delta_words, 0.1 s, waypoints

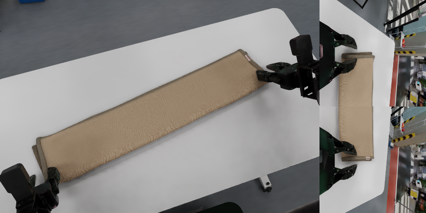R 364 831 546, -32 71 63, 89 -1 45, 38. L -348 835 183, -33 71 63, 88 0 47, 39. Camera 858, 0 90 44, 100 0 0

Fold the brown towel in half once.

R left 3 down 9 away 1 tipaway 0 open 1 L down 10 tipaway 0 close 1
